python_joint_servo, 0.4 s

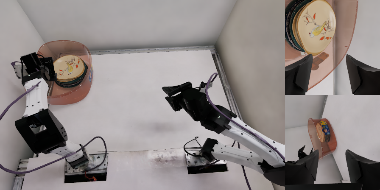R joints 49 50 49 -30 27 95, 237 -105 285, 85 28 -45, -36 -31 -88, 51. L joints 21 92 77 -22 -2 -76, 447 464 243, 72 35 -60, 65 -1 76, 63. Camera -133 32 940, 49 -3 -87, -6 -100 0
right.servo_j([0.857, 0.866, 0.859, -0.519, 0.465, 1.653])
right.gripper.move(0.051)
left.servo_j([0.359, 1.602, 1.337, -0.377, -0.030, -1.322])
left.gripper.move(0.063)

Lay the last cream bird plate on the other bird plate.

right.gripper.move(0.050)
left.servo_j([0.362, 1.607, 1.323, -0.378, -0.022, -1.326])
left.gripper.move(0.064)
